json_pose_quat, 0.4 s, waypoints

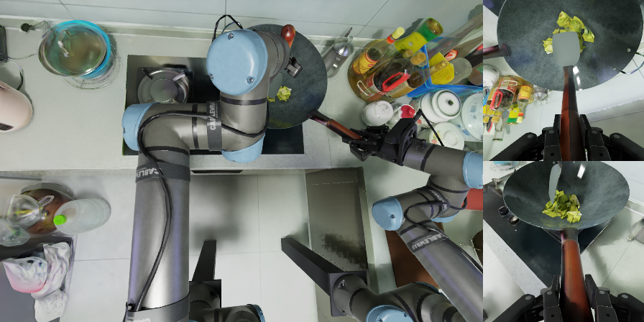R 596 -211 219, 48 46 -74, 69 -73 -1, 37. L 760 67 393, 57 -42 -70, 61 79 3, 28. Camera 421 221 848, 14 -10 -98, -2 -99 10
{"right": {"position": [0.596, -0.211, 0.219], "rotation": [0.135, -0.867, -0.345, -0.333], "gripper": 0.037}, "left": {"position": [0.760, 0.067, 0.393], "rotation": [0.368, 0.305, 0.871, -0.113], "gripper": 0.028}}

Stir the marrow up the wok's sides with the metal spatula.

{"right": {"gripper": 0.000}, "left": {"position": [0.752, 0.074, 0.389], "rotation": [0.374, 0.307, 0.867, -0.117], "gripper": 0.000}}
